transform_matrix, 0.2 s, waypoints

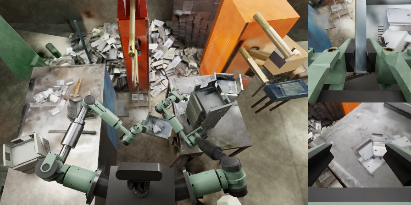R 706 -267 110, 64 -43 -64, -64 -76 -13, 73. L 411 27 85, 44 -12 -89, -26 -97 0, 12. Camera -104 -48 1385, 49 1 -87, 3 -100 1
right matrix: 0.426 -0.642 0.637 0.706 -0.490 -0.756 -0.434 -0.267 0.760 -0.127 -0.637 0.110; gripper: 0.073
left matrix: 0.860 -0.259 0.440 0.411 -0.230 -0.966 -0.118 0.027 0.456 0.000 -0.890 0.085; gripper: 0.012

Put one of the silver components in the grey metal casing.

right matrix: 0.375 -0.744 0.553 0.722 -0.526 -0.662 -0.534 -0.315 0.763 -0.091 -0.640 0.092; gripper: 0.075
left matrix: 0.860 -0.259 0.440 0.411 -0.231 -0.966 -0.117 0.028 0.456 -0.001 -0.890 0.085; gripper: 0.000
